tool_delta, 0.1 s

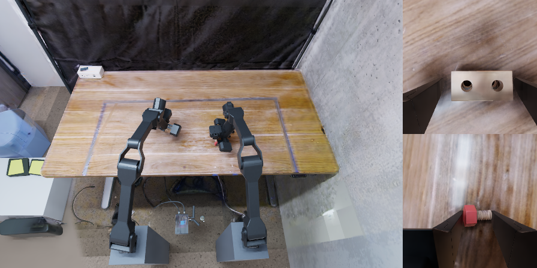R 103 963 551, -33 94 -5, -13 1 99, 32. L -167 961 631, 16 92 36, 92 -1 -39, 86. Camera 980, 2 85 53, 100 -2 0

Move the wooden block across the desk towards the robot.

R499501503501500498494 L500499500500500500464
